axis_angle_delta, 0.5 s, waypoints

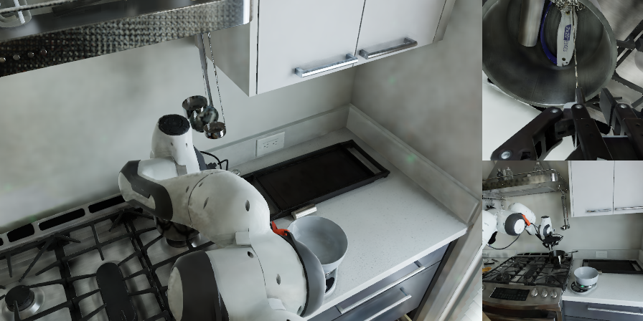R 785 241 203, 29 23 -93, -80 60 -10, 22. Camera -50 46 1035, 76 -3 -64, -4 -100 0

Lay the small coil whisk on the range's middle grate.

position: 1.7 -0.3 -4.5; rotation: 0.23 0.46 0.86 6.5
